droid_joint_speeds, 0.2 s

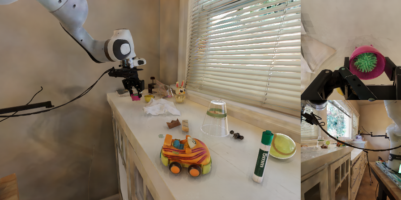R joints 7 23 10 -99 -9 136 9, 692 192 56, 22 4 -97, -22 97 -1, 59. Camera 194 -461 263, 66 70 -28, 73 -69 -1

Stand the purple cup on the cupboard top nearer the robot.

[0.01, 0.05, -0.01, -0.03, -0.02, 0.09, 0.01, 0.78]
